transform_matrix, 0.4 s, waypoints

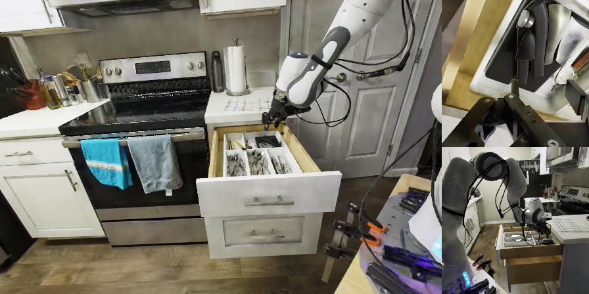R 627 -185 -52, 37 -9 -92, 26 97 1, 56. Camera 68 607 326, 69 -58 -44, -67 -74 -7
matrix: -0.891 0.262 0.371 0.627 0.247 0.965 -0.087 -0.185 -0.381 0.014 -0.925 -0.052; gripper: 0.056

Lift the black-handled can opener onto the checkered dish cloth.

matrix: -0.893 0.225 0.389 0.646 0.209 0.974 -0.085 -0.189 -0.398 0.005 -0.917 -0.066
